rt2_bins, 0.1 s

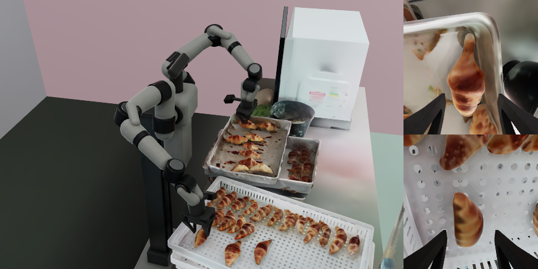R 301 -566 256, 16 -8 -98, 97 -19 17, 49. L 326 132 300, -3 30 -95, 22 93 28, 54. Base. Camera 563 -1493 1318, -22 79 -56, 96 27 0

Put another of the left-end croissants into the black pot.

0 128 127 126 128 127 128 112 128 128 126 128 128 128 103 128 128 128
